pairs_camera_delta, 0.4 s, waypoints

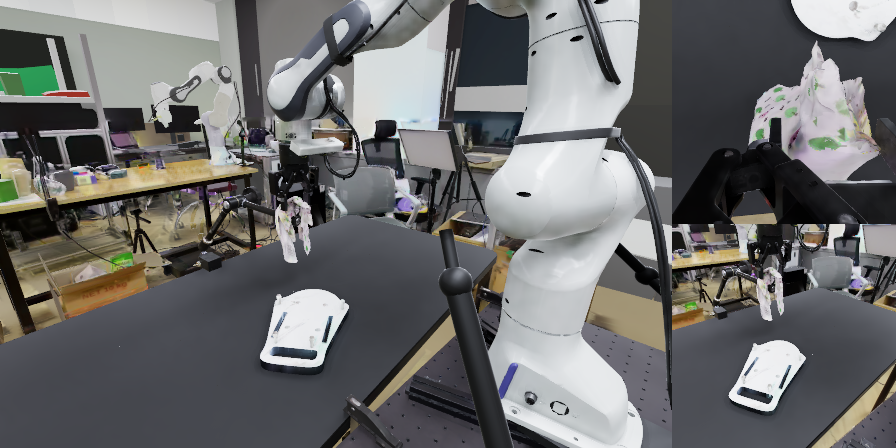R -106 -47 859, 0 94 34, -73 23 -64, 65. Camera 485, 0 -94 -33

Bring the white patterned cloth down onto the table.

position x=-1 y=-1 z=-2 rotation rx=-0.2 ry=+0.0 rz=-0.1 grip=-40
